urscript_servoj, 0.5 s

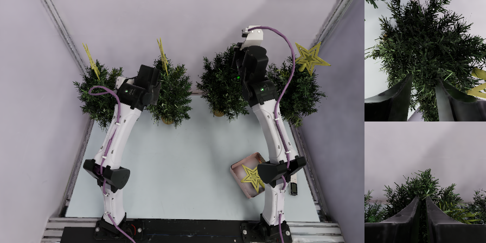R joints 18 122 147 -27 18 0, 573 -168 461, 100 1 -4, 1 -100 0, 10. L joints -22 115 140 -72 -26 -92, 475 161 345, 73 17 -66, 68 -23 69, 37. Camera -82 33 980, 55 2 -84, 2 -100 -1
servoj([0.3186, 2.1275, 2.5638, -0.4743, 0.3091, 0.0014]) # right
rq_move(227) # right
servoj([-0.3791, 2.0148, 2.4436, -1.2490, -0.4464, -1.6006]) # left
rq_move(147) # left

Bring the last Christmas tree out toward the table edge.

servoj([0.2282, 1.8892, 2.2292, -0.4108, -0.0193, -0.0259]) # right
rq_move(255) # right
servoj([-0.3522, 1.8649, 2.3938, -1.3143, -0.4347, -1.4034]) # left
